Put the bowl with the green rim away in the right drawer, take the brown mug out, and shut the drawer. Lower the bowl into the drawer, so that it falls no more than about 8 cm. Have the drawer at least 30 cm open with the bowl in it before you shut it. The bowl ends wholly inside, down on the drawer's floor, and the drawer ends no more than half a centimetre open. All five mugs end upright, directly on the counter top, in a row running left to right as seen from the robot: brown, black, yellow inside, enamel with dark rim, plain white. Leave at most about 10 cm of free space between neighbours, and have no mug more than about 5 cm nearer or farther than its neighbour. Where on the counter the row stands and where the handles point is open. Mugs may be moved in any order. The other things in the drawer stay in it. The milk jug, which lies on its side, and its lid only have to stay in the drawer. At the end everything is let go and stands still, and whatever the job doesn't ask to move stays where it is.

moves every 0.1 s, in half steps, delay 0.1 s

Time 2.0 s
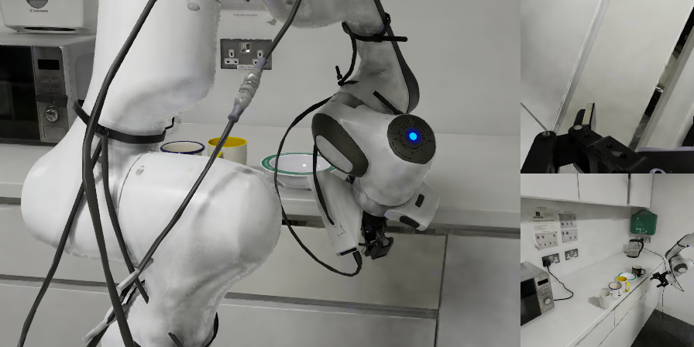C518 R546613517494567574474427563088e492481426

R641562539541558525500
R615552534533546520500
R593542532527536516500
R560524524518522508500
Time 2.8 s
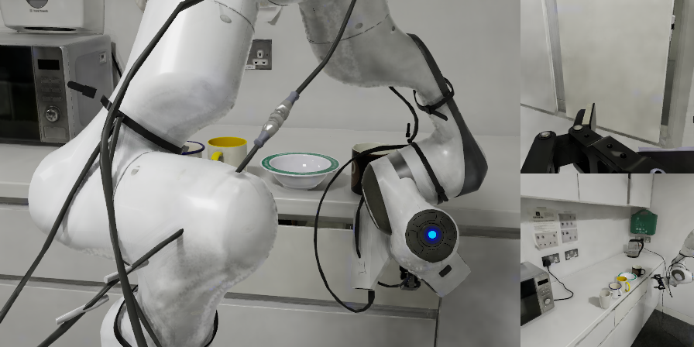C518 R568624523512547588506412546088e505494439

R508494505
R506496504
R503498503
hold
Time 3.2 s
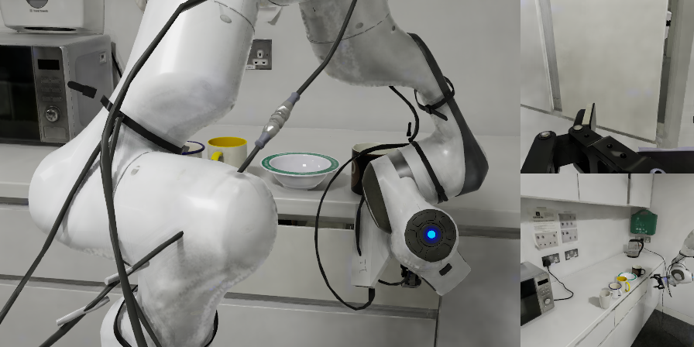C518 R569623523514546588507411545088e505494439

hold
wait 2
R505514513
R512528526
R516538537
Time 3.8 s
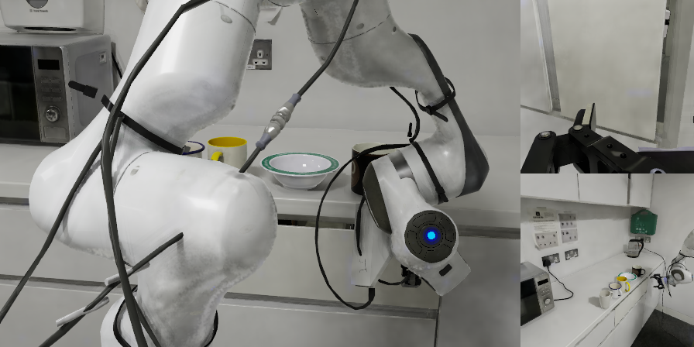C518 R570624524514545588508411544088e506496440

R520546542
R517542541
R515536539
R512530538
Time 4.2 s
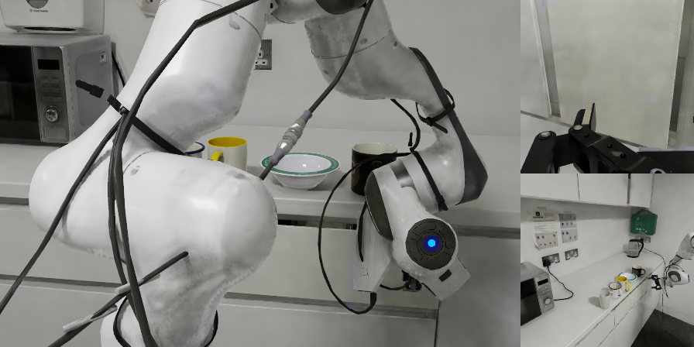C518 R571629529514545588507411544088e507500443

R512524538
R510524537
R510524537
R508524533
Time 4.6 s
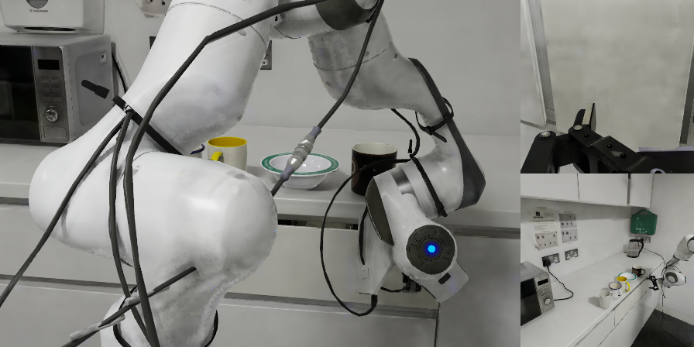C518 R573632535513544589507410543088e509505447

R507522531
R506518521494502502500
R505512513494502500500
R501512497488502502500
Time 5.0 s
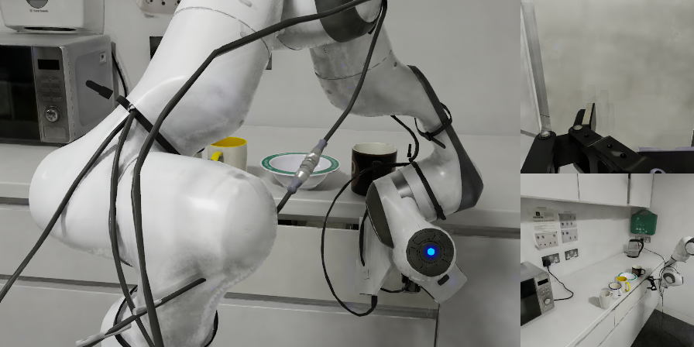C518 R574634539513543589507410543088e510508449

R498514488484502502500
R495512474475500503500
R490512461468500506500
R486512445462498506500
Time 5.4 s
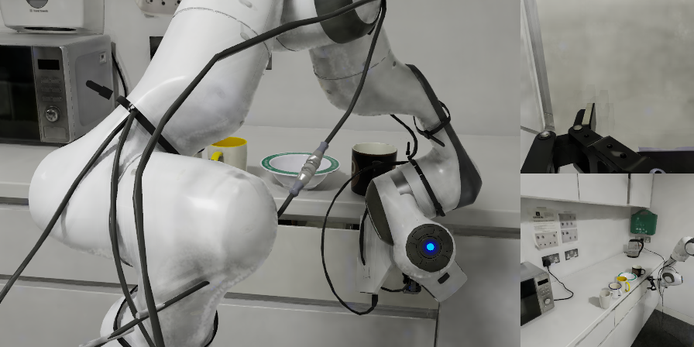C518 R574635539514547587508412546088e509508449

R483512432457498505500
R482512417459498505500
R480512407459500505500
R477512393463500505500
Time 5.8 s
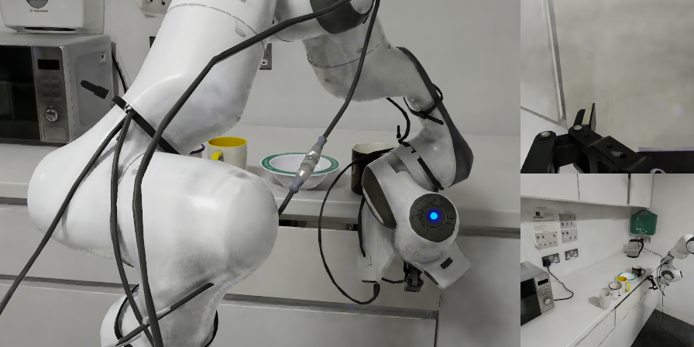C518 R574635535512559580510419558088e507505448

R475512381467500504500
R474512373469500503500
R472512367469500503500
R473512365470500505500
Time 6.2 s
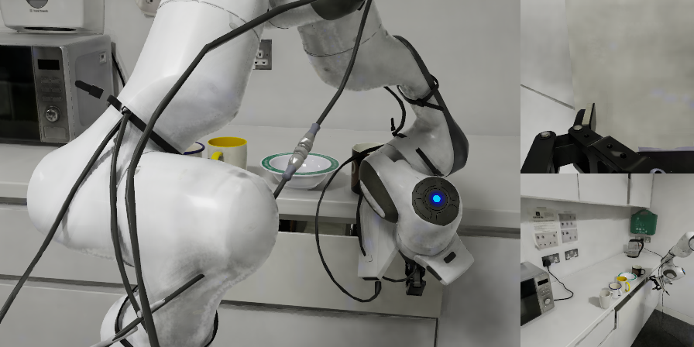C518 R572634526511567574511425566088e505501445

R471512366470500505500
R472512367472500504500
R472512367472500504500
R471512366472500504500
